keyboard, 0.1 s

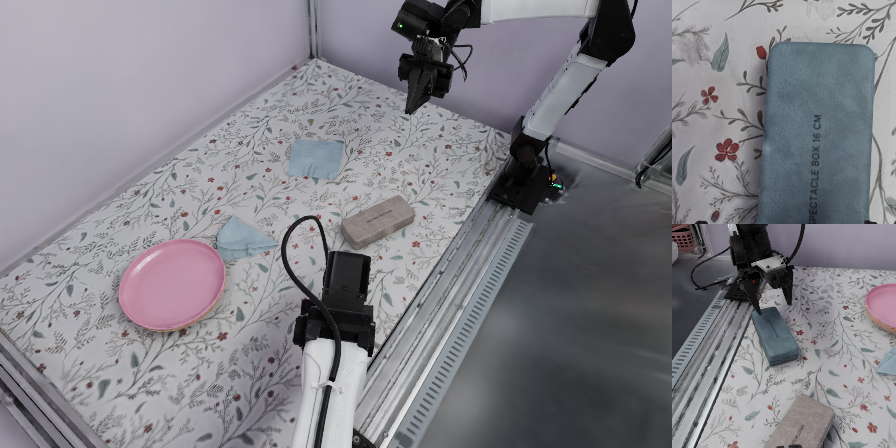R 139 454 633, -41 33 -85, -90 1 44, 3. L 1 635 287, -3 88 47, 100 6 -6, 67. Camera 714, 0 79 62, 100 0 0

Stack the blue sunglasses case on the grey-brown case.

L> z18
